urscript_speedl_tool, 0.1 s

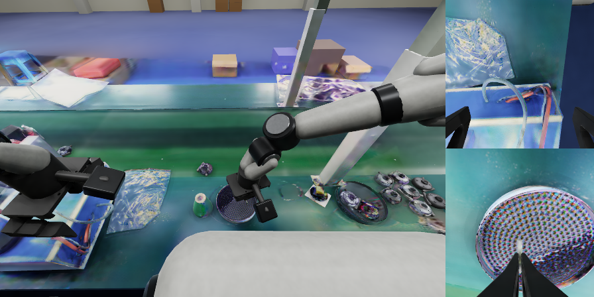R 63 471 252, -1 100 1, -94 0 -35, 2. L -266 312 144, 1 100 -1, -2 -1 -100, 89. Base. Camera 528, -1 72 69, 100 1 0

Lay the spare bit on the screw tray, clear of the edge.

speedl(in_tool([0.000, 0.086, -0.003, 0.01, 0.05, -0.04]), a=5) # right
rq_move(255) # right
speedl(in_tool([0.000, 0.000, 0.000, 0.00, 0.00, 0.00]), a=5) # left
rq_move(3) # left
set_base([0.000, 0.000, 0.00])
